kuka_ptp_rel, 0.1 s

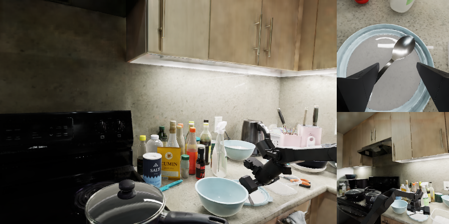R joints -19 139 119 -33 -10 -19, 589 -169 27, 61 -2 -79, 4 -100 6, 68. Camera 97 485 421, 88 -46 -10, -46 -89 2

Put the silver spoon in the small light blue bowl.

PTP_REL {A1 -0.04, A2 -1.01, A3 -2.05, A4 1.40, A5 0.31, A6 0.92}
GRIP(51.7)
